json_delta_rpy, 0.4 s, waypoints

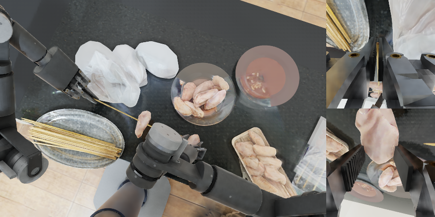R 423 -168 117, 32 -29 -90, 16 95 -25, 38. L 441 180 110, -19 -50 -84, 98 -9 -16, 3. Camera 371 -88 832, 16 6 -99, 35 -94 0

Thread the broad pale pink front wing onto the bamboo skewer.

{"right": {"position": {"x": 1.5, "y": 8.4, "z": 0.0}, "rotation": {"roll": -0.2, "pitch": 0.1, "yaw": -0.1}, "grip": 0.46}, "left": {"position": {"x": 0.1, "y": 0.0, "z": 0.1}, "rotation": {"roll": 0.0, "pitch": -0.1, "yaw": -0.1}, "grip": 0.00}}
